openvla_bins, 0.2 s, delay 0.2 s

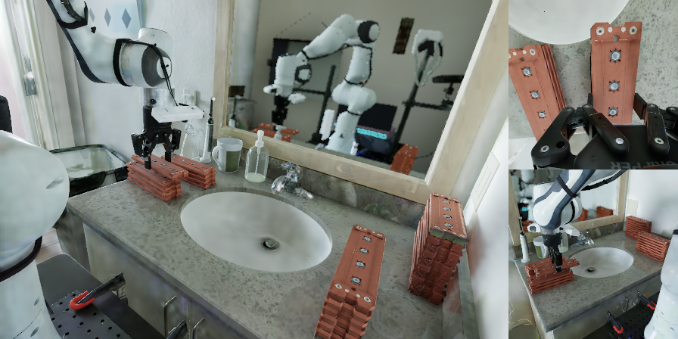R -278 -17 775, -11 93 36, -62 22 -75, 61. Camera 401, 11 -92 -38

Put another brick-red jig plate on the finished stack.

163 133 100 124 158 141 60
